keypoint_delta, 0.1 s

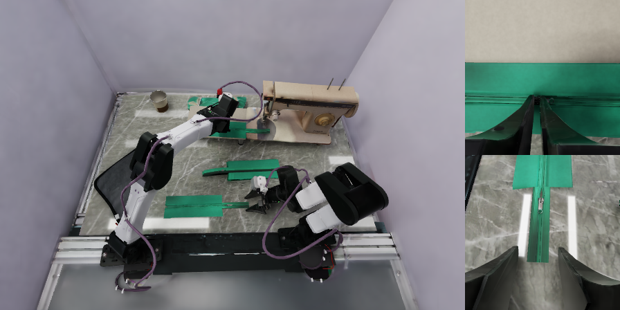R 76 838 284, -94 32 -7, -7 2 100, 48. L -37 775 606, -2 69 72, 100 8 -5, 10. Camera 861, 2 86 51, 100 -2 0

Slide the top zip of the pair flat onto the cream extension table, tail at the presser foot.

R500500500500500495500500504 L491499505494495504514498503
